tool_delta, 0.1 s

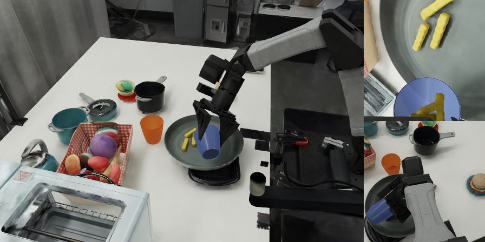R 79 615 661, -44 82 -37, 84 52 14, 65. Camera 742, 0 64 77, 100 1 0

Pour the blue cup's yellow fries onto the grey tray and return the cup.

R500500496496480528489
